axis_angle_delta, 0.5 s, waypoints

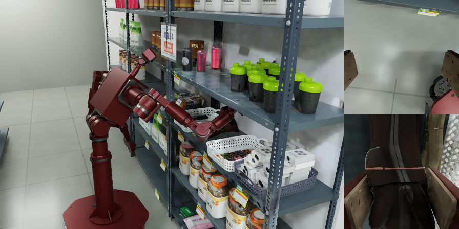R 675 -447 66, 14 54 -83, 12 82 56, 40. L 383 405 -417, 23 0 -97, 1 -100 0, 74. Base. Head -30 56. Camera -482 -1849 814, 46 82 -34, 87 -49 0

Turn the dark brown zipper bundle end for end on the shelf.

right position: 0.8 -0.2 -2.4; rotation: -0.97 0.24 -0.02 9.9; gripper: 0.0
base: 0.0 0.0 0.0
head: 0.0 0.1
